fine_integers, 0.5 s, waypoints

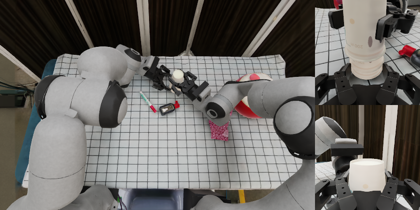R 608 -52 106, 65 76 8, 76 -65 1, 56. L 602 -36 25, -23 -86 -46, -97 26 0, 60. Camera 158 8 853, 35 2 -94, 9 -100 1
60829,-5224,10618,-16286,-7616,-17743,5583,60211,-3559,2509,13075,-17064,7994,6005

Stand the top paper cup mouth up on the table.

55896,-8883,18949,-16429,-8723,-17923,5600,60214,-3568,2518,13061,-17063,8002,6000
